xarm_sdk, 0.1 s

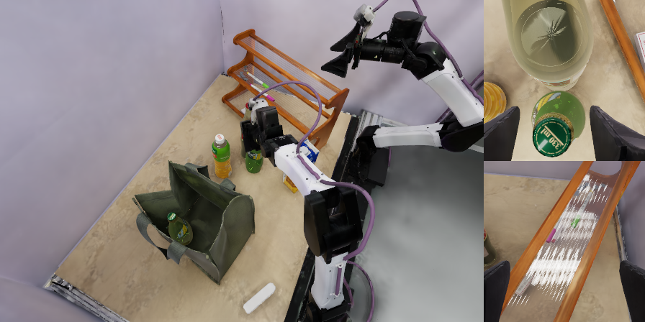R 244 -328 398, 99 -2 -17, 0 -99 11, 90. L 386 -95 169, 56 -58 -59, -72 -70 0, 58. Camera 177 438 874, 25 -50 -83, -90 -44 0
right.set_servo_cartesian([243.6, -328.1, 397.9, 147.2, -78.4, 32.2])
right.set_gripper_position(850)
left.set_servo_cartesian([386.4, -94.7, 169.1, -179.8, -53.5, -45.9])
left.set_gripper_position(544)

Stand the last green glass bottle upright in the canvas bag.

right.set_servo_cartesian([243.6, -328.0, 397.9, 147.2, -78.5, 32.2])
left.set_gripper_position(506)
